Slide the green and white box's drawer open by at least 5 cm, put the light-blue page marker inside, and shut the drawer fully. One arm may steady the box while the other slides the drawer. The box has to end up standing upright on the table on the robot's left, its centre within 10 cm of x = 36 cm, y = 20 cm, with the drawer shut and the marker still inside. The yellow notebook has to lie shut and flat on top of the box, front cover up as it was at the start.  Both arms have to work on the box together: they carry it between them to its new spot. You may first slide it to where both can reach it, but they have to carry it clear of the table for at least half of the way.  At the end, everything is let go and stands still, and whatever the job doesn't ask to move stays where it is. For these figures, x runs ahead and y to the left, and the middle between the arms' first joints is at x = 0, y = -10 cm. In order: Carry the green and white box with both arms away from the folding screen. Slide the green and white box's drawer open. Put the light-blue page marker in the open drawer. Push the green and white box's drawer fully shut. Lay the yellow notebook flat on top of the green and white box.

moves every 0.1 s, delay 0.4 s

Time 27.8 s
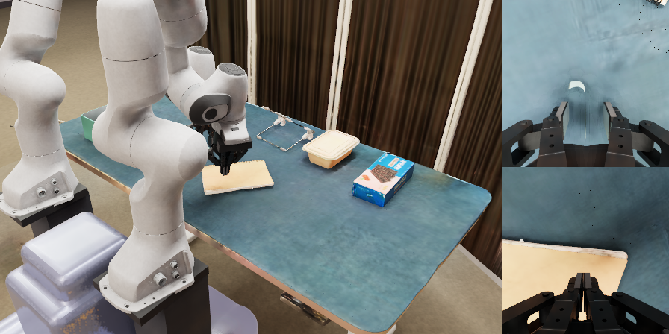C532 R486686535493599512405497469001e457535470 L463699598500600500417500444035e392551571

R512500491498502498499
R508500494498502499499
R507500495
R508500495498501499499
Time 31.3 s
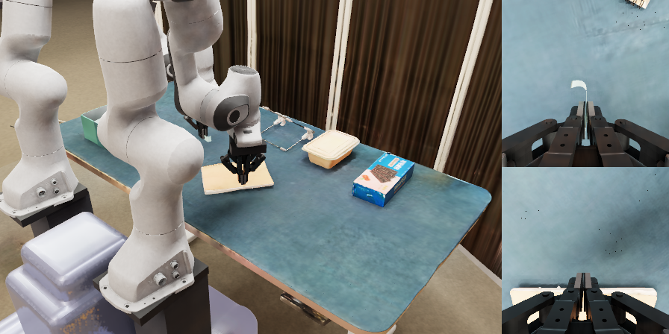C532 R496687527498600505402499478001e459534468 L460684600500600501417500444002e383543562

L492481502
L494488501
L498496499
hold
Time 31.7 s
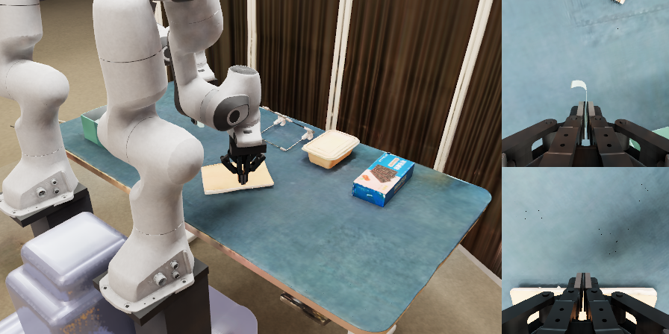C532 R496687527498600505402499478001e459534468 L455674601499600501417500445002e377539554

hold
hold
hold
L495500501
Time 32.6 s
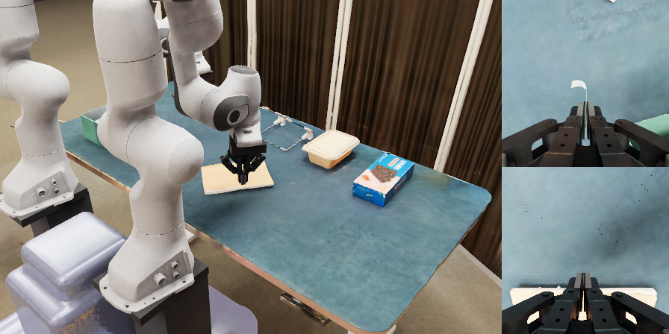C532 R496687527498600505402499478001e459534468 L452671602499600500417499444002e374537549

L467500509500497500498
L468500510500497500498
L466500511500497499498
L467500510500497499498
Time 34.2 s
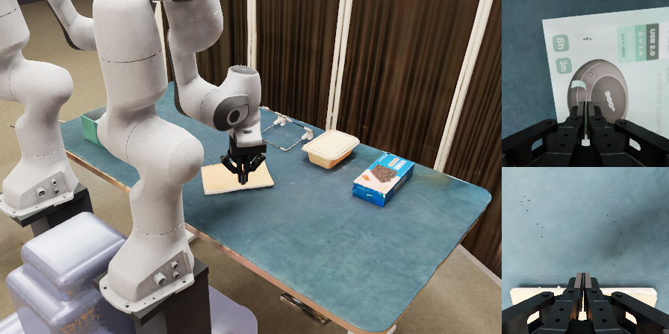C532 R496687527498600505402499478001e459534468 L397671619500600500430500428002e361533537

L480500506500498500498
L485500505
L486500505500499501498
L486500505
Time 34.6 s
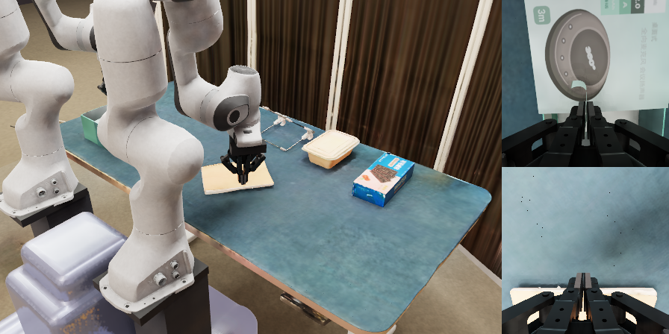C532 R496687527498600505402499478001e459534468 L384671623500600500434500425002e359533537

L489500504500499500498
L493500503
L494501503
L494501503500499500498
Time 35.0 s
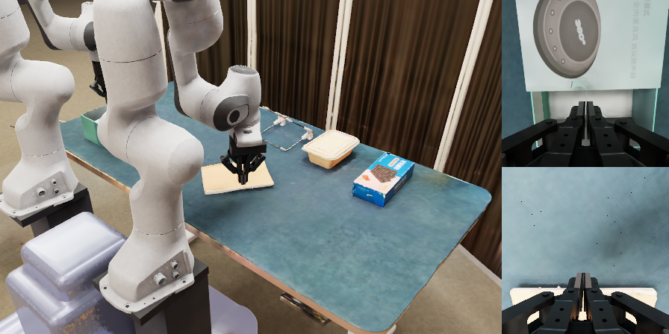C532 R496687527498600505402499478001e459534468 L378671624500600500435500424002e358533538

L494501504
L493500504
L494500503
L497501502
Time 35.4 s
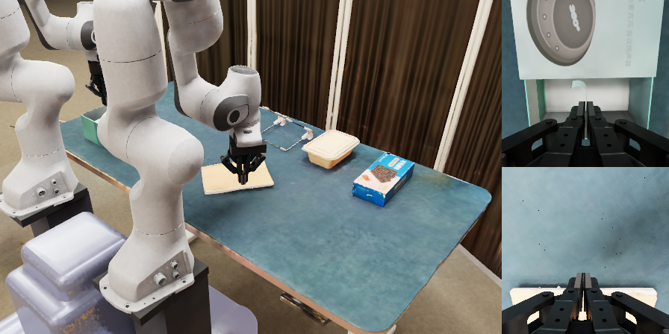C532 R496687527498600505402499478001e459534468 L376671625500600500436500423002e358533538

hold
hold
hold
hold
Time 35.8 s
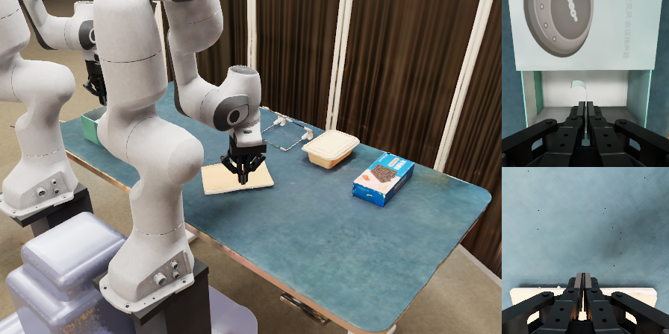C532 R496687527498600505402499478001e459534468 L374671626500600500437500423002e357533538

hold
hold
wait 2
L500502500
L499504500500499500498
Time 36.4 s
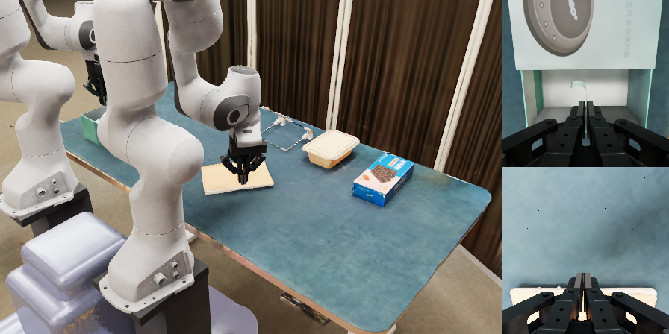C532 R496687527498600505402499478001e459534468 L374672626500600500437500423002e357533539

L499510501
L499515501
L499523500
L500527500
L500529500
L500527501
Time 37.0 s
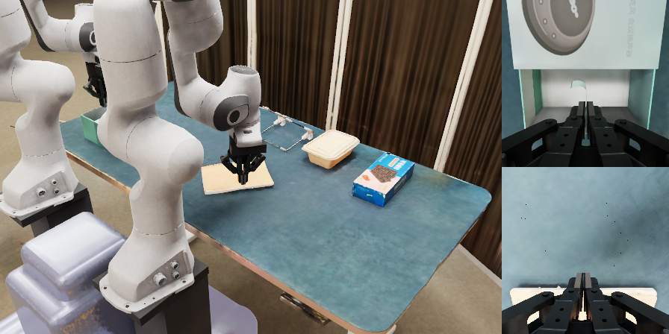C532 R496687527498600505402499478001e459534468 L373675626500600500437500422002e358534543

L500520501
L500515501
L500512500
L500512500
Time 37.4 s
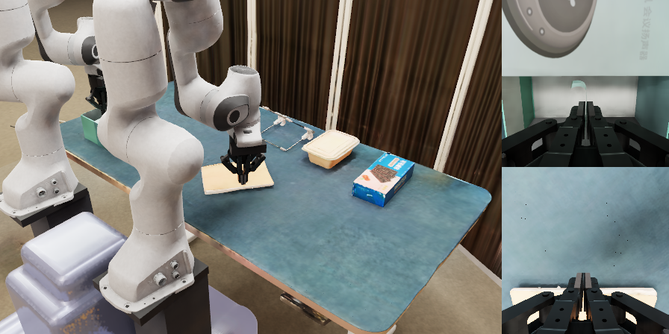C532 R496687527498600505402499478001e459534468 L373688626500600499437500422002e360536555

L500510501
L500507501
L500504500
L500504500
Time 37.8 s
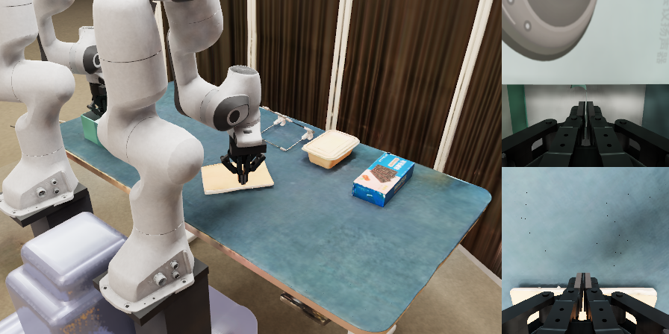C532 R496687527498600505402499478001e459534468 L373693626500600500437500422002e361538561

L500506500
L500508500
L500506500
L500502501
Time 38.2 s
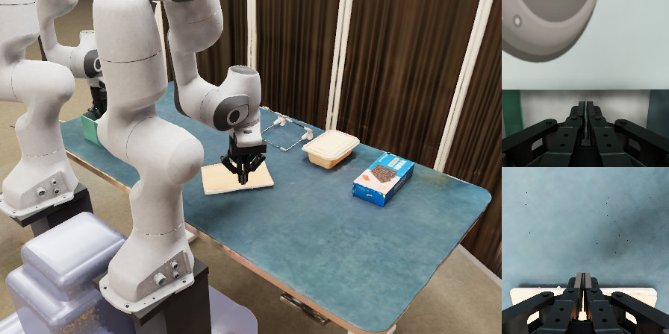C532 R496687527498600505402499478001e459534468 L373695626500600500437500422002e361539565

hold
hold
hold
hold
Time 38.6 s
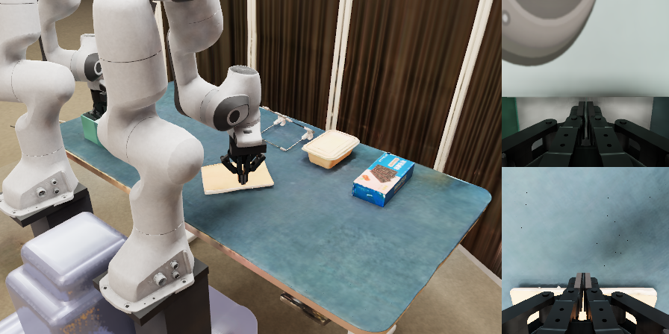C532 R496687527498600505402499478001e459534468 L373697626500600500437500422002e361540567

L500500499500500500523
L500500499500500500523
L500499499500500500519
L500499500500500500510
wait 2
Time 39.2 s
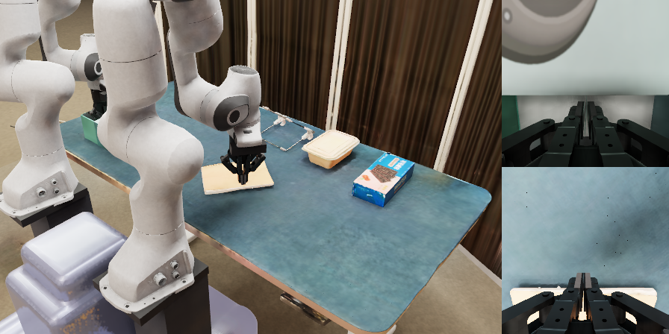C532 R496687527498600505402499478001e459534468 L373697626500600500437500422014e361540567

hold
hold
hold
hold
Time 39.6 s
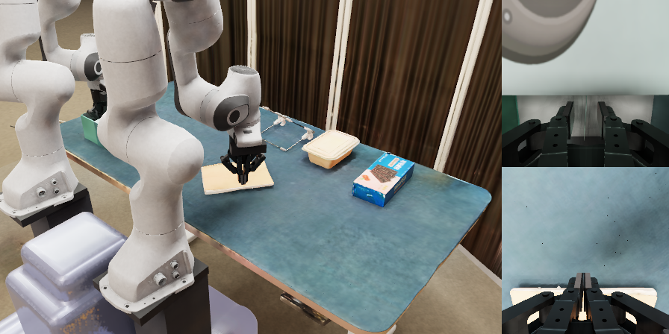C532 R496687527498600505402499478001e459534468 L373697626500600500437500422025e361539565

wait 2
L500495500
L500490500
L500479500
L500472499
L500458499
L501450499
L497458502498500498500
L493473505496500495500
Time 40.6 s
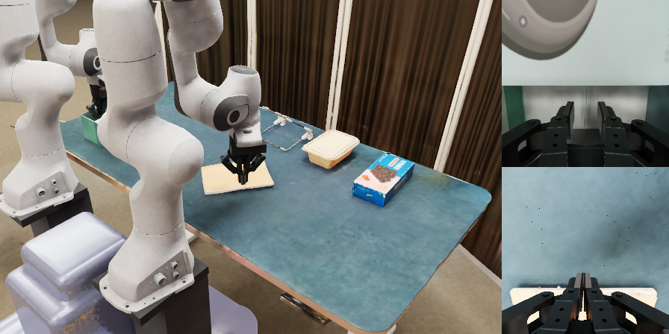C532 R496687527498600505402499478001e459534468 L373687627500600500437500422025e359536554

L484491514492500491500
L479496520490500488500
L476501523489500486500
L477503523489501485500
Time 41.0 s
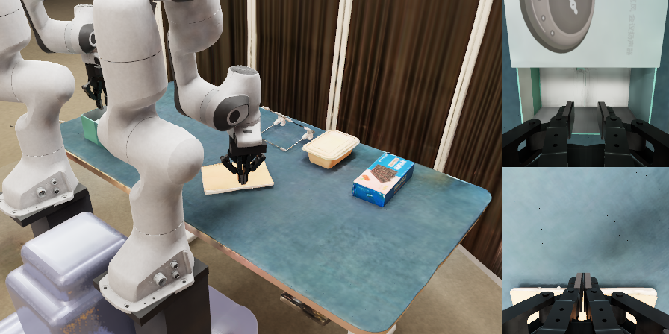C532 R496687527498600505402499478001e459534468 L372673627502600498438500422025e357534543

L484511517492501489500
L490518514495500492500
L499529505498500497500
L502533501
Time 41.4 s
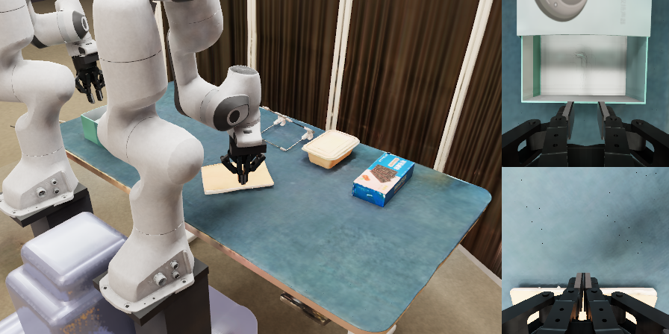C532 R496687527498600505402499478001e459534468 L362672634520596483438499422025e355535553

L505528499
L509521496
L512510493
L514504490
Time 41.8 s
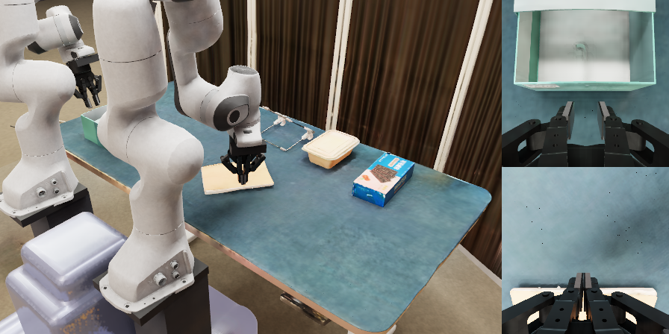C532 R496687527498600505402499478001e459534468 L359682637526594478438499422025e356539565

L517501488
L519500486
L519500485
L520500486
